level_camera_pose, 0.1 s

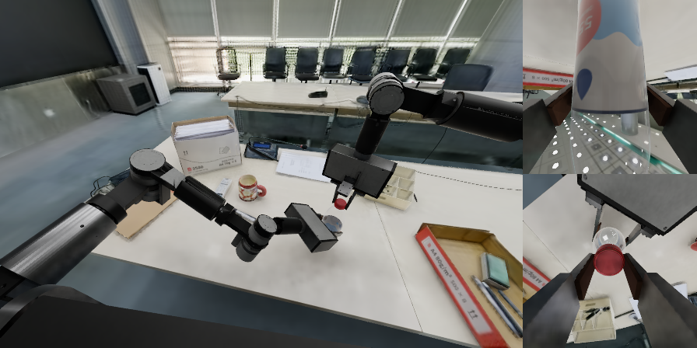R 234 399 348, 0 100 0, -77 0 63, 31. L 235 516 347, 77 53 36, -42 0 91, 62. Base. Head 7 40. Camera 627, 0 64 77, 100 0 0
R558600337500600500423500563031 L559629337577553536458500591062 B500500500 E500500

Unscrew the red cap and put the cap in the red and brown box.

R558599337500600500419500559000 L559629337577553536458500591022
